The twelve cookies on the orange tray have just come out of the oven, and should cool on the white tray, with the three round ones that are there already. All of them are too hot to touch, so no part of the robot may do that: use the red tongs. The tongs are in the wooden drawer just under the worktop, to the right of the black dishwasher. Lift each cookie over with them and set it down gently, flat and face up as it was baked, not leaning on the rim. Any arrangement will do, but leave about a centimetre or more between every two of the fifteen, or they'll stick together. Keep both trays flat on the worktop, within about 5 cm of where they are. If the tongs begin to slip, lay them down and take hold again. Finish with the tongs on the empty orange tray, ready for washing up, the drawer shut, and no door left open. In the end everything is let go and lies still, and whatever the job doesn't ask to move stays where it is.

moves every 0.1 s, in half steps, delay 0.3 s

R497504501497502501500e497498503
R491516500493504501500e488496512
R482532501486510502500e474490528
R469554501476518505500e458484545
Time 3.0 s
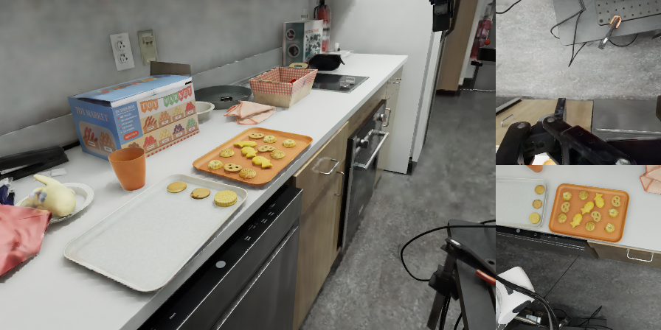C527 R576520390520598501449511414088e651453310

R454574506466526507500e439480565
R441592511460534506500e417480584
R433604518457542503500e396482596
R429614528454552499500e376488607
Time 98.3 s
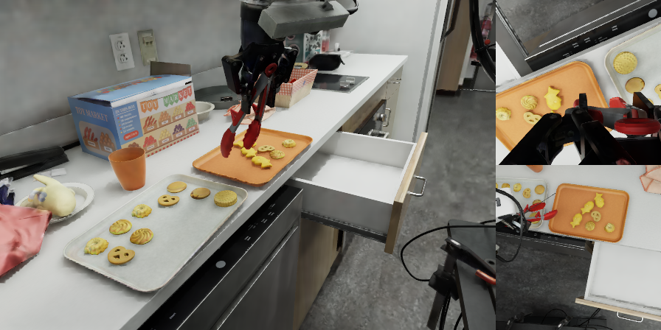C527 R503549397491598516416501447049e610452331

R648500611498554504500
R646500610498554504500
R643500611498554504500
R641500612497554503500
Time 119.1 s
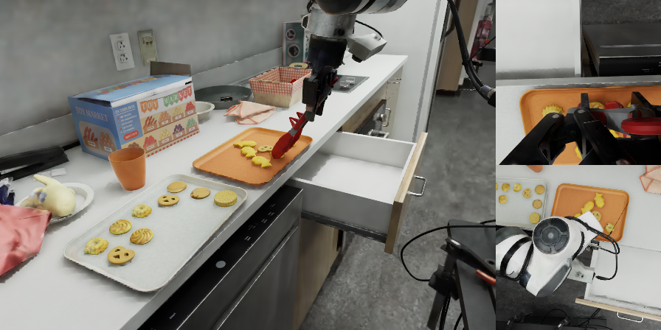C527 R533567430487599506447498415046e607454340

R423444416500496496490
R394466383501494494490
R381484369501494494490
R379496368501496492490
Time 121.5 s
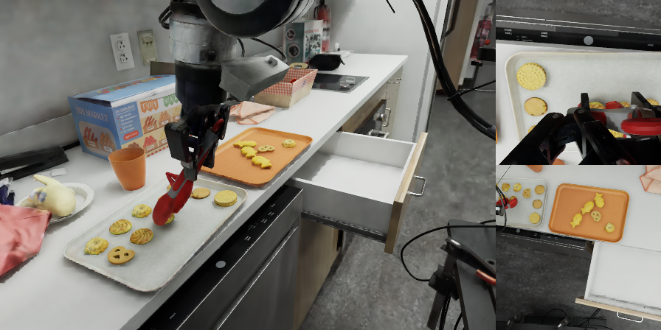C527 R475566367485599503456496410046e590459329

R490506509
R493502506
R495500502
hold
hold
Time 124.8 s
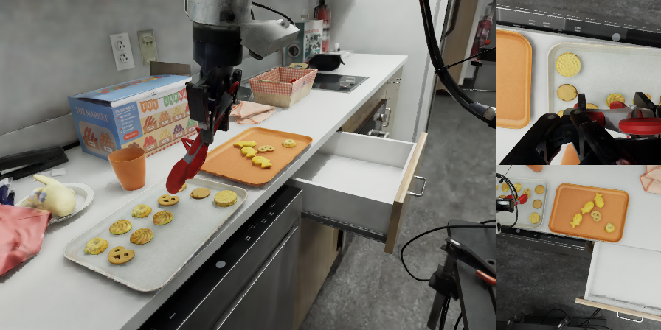C527 R484556383487599505462500407052e596456331

R592506637496476505500
R592504639496476505500
R589504640496476505500
R584506646496476505500
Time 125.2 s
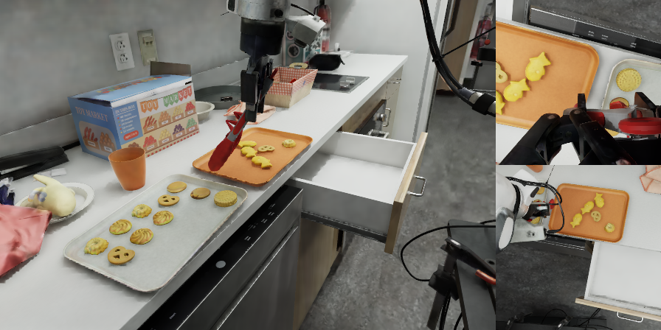C527 R501557408487599504472500404052e600456336

R579506653498476504500
R569512651498476504500
R560518647498478504500
R533530613498482504500
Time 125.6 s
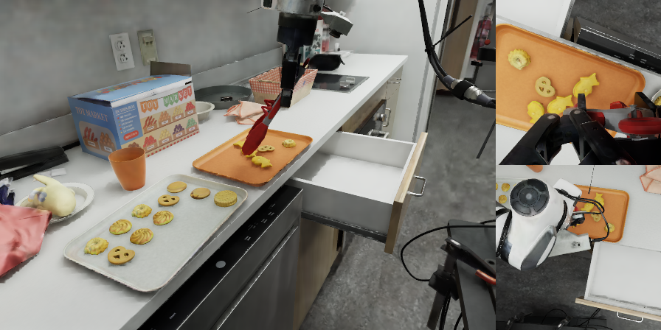C527 R519557428487599501483499402052e602456341

R512538582499484502500
R490534548499488502500
R476522529498492504500
R474512519498496504500
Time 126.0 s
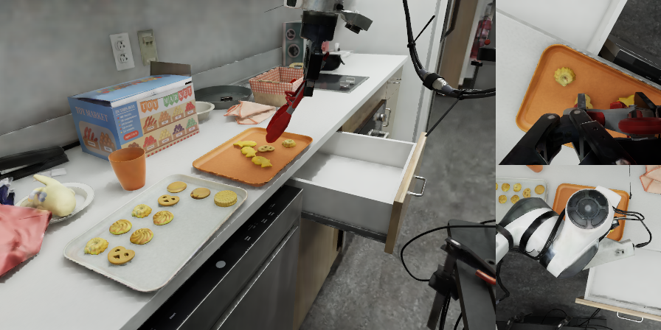C527 R532558447486599500492498400052e601459348

R477504518499496506500
R477502516499496506500
R480504515499498506500
R485506515
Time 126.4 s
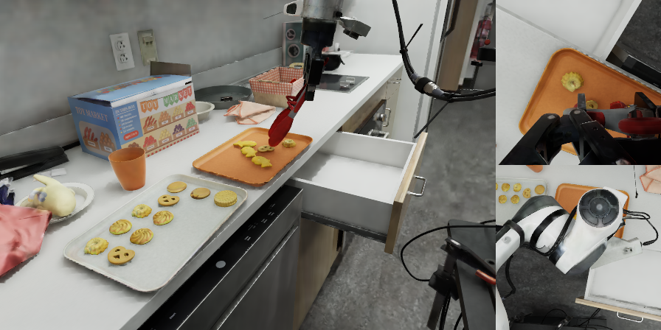C527 R532561449487599499494498400052e598461351

R491506511
R496506509
R498502504
hold
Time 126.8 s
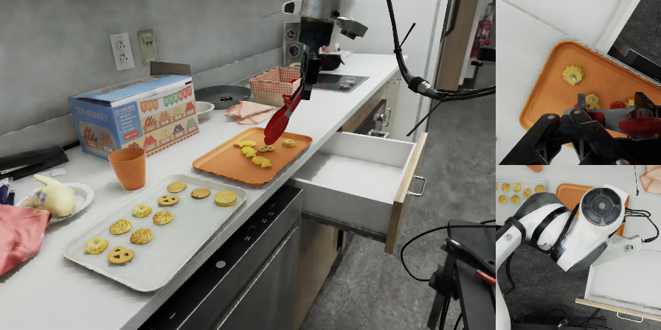C527 R530561451485599499495498400052e597462351

R499496497
R500496496
R502498496
R502498496
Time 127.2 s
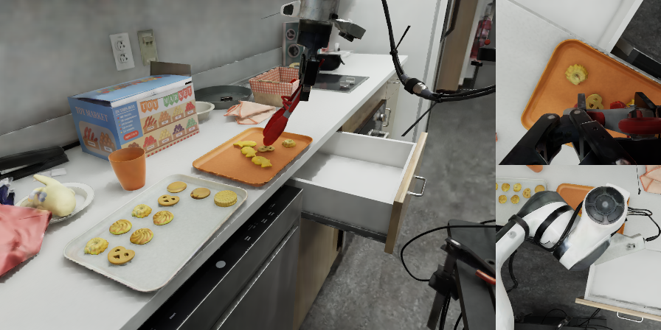C527 R530562452485599499496498400052e596463352

R502498496
R502498496
R502498496
R502498496
R502498496
R502498496
R502498496
R502498496
R502498496
R502500496
R503502497
R503502497
R503502497
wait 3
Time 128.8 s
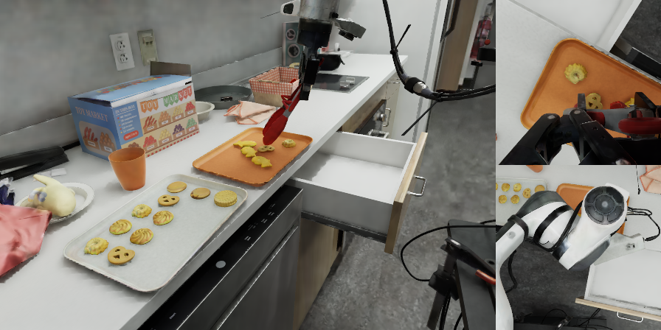C527 R530562451485599499496498400052e597462352

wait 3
R499510502
R499518502501500498500
R498524504
R498528505
R496532509
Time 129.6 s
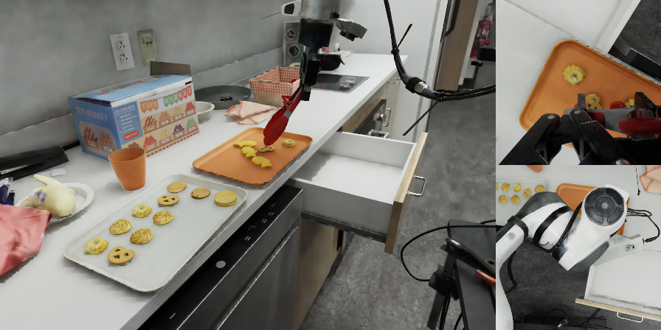C527 R530562451485599498496497400052e597462352

R495534511
R494528513
R494520515
R491514516
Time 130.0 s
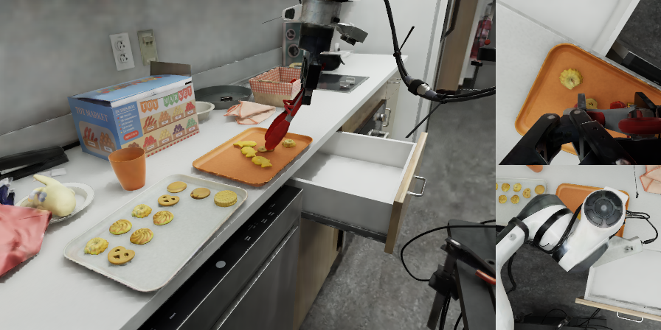C527 R531565450485599497495497400052e597462352

R491510516
R491510516
R491510516
R492510514
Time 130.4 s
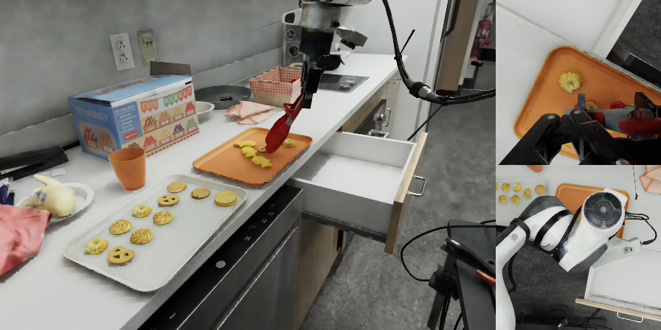C527 R531566449486599497495497400052e596463352

R493508510
R494504508
R497498507
R498496505
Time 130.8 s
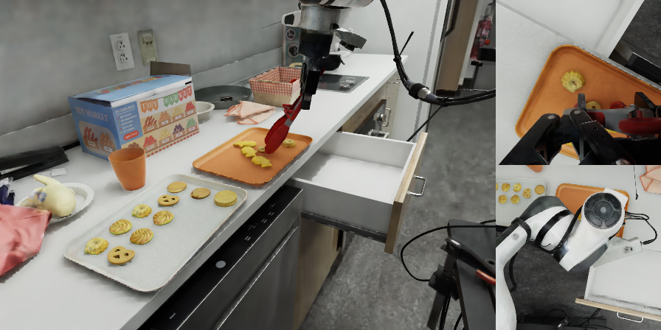C527 R530567450485599498495498400052e596463353

R501496503
hold
hold
hold
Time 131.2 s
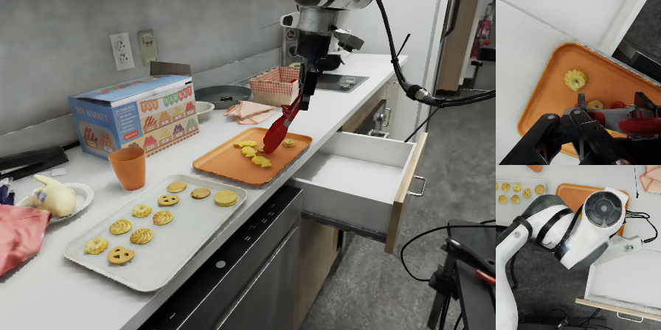C527 R530568451485599499495498400052e595464353

hold
R502500496
R502500496
R502500496
R502500496
R502500496
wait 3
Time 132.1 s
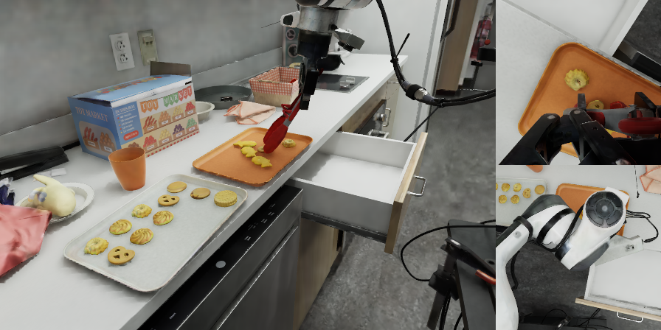C527 R530568452485599499496498400052e595464353

hold
R500500500500500500483
R500500500500500500483
R500500500500500500486
R500498500500500500490
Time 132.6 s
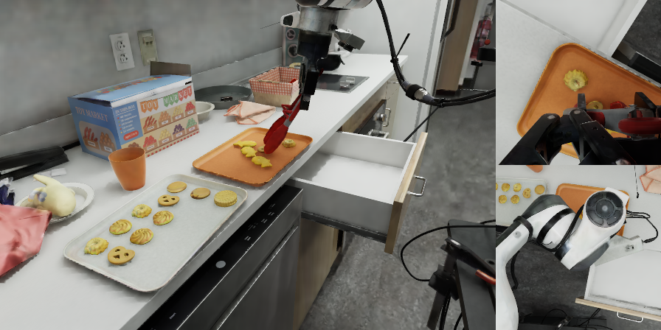C527 R530568451485599499496498400051e595464353

R500484500500500500490
R500470500500500500490
R495444491500504500490
R491424481500510500490
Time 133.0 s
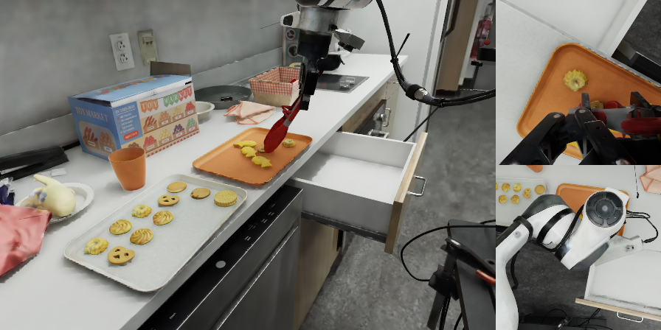C527 R530568451485599499496498400045e595464353

R468430433501520498490
R446444389502526496490
R427468348502530495490
R421488323502532495490
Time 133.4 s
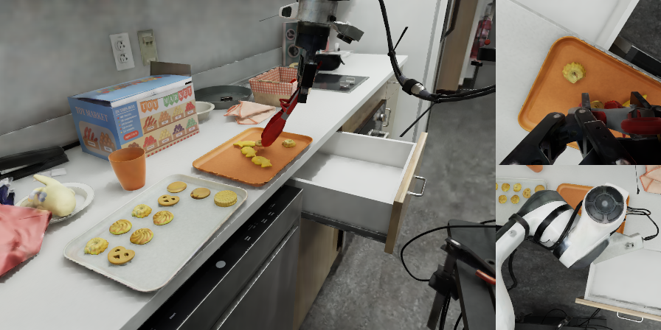C527 R528562450484599498494497400045e596462352

R422498321505532498490
R426500325507532499490
R431500330507534499490
R431498334506534501490
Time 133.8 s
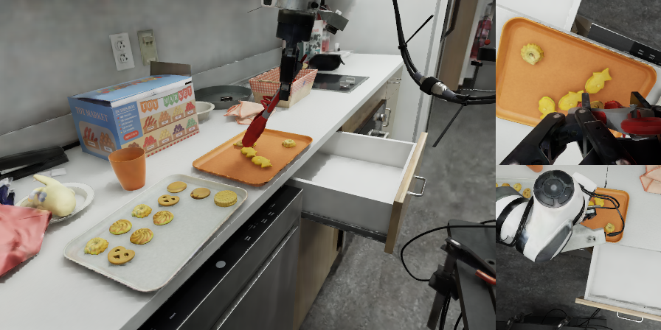C527 R514556430485599498481495402045e599458344

R428496337506534501490
R427496339508534501490
R426500345508534501490
R427504349508532501490
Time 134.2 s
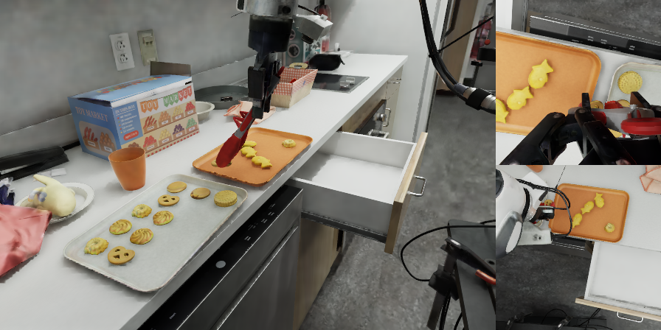C527 R500556404486599500466495406045e601455336

R449526392508528501490
R468546433508526501490
R487556479508518501490
R497556503508512501490
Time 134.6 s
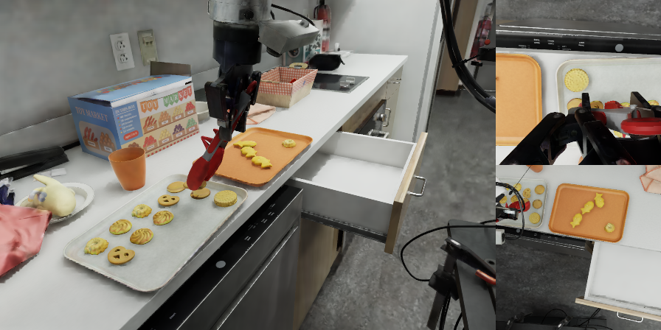C527 R488556378487599502452496412045e600455331

R500548511508506501490
R500538509507504503490
R500524509507504503490
R501514507507504503490
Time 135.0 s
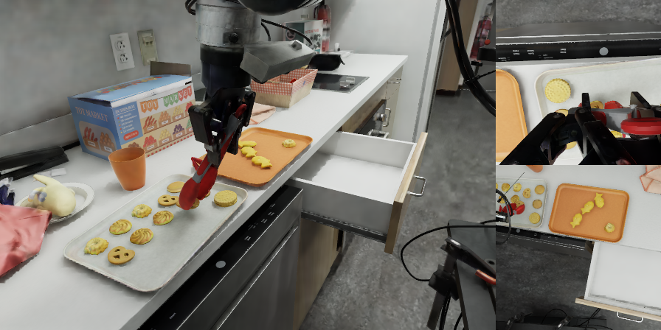C527 R485563372488599503446496416045e597456329

R501506507505504502490
R501504507505504502490
R501504507505504502490
R501504507505504502490
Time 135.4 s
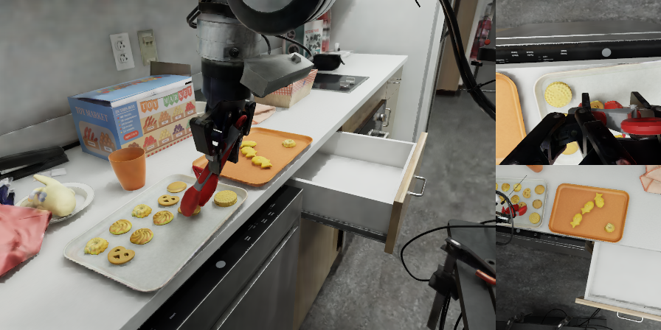C527 R485567372488599504446496416045e596456330

R502504505505502502490
R503502503
hold
hold
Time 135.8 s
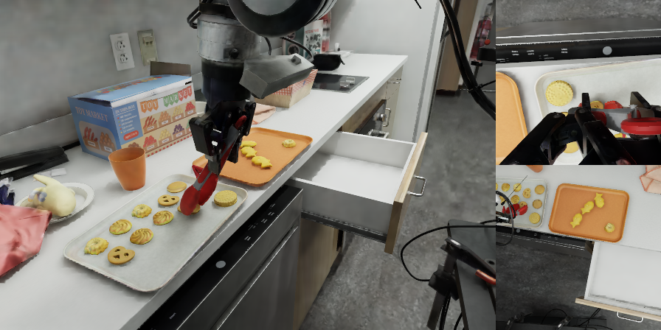C527 R484567373487599505444497417045e596456330

R502496496
R502496496
R502496496
R502496496
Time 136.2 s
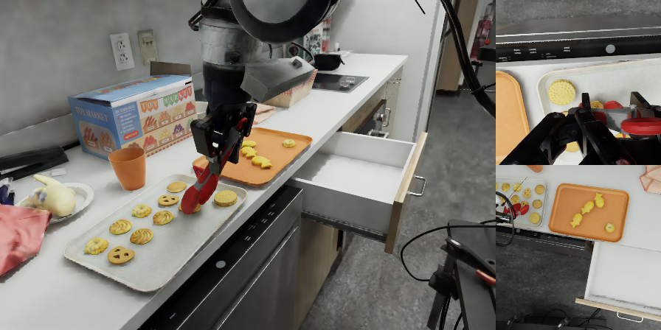C527 R485568373487599506444498417045e596456330

R503498497
hold
hold
hold
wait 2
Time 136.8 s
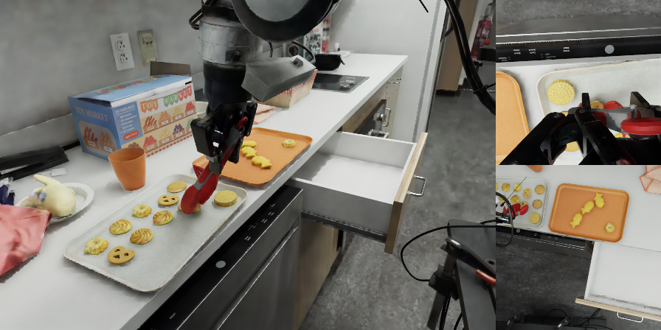C527 R485567373486599506444498417045e596456329

hold
R498500499500500500514
R498498499500500500505
R497484501500500500505
R499470502
